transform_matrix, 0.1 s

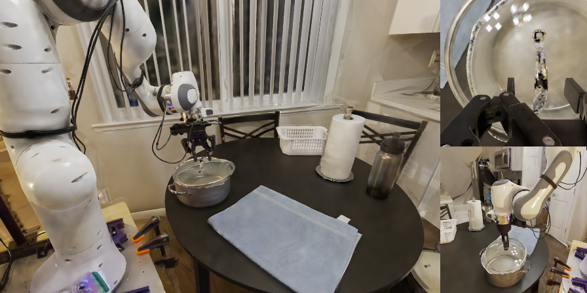R 446 201 175, 8 -15 -99, -69 70 -16, 58. Camera 75 -513 610, 49 76 -43, 83 -55 -3
matrix: -0.717 -0.692 0.078 0.446 -0.695 0.703 -0.151 0.201 0.050 -0.163 -0.985 0.175; gripper: 0.058

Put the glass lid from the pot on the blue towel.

matrix: -0.718 -0.692 0.076 0.449 -0.694 0.703 -0.155 0.202 0.054 -0.164 -0.985 0.167; gripper: 0.018
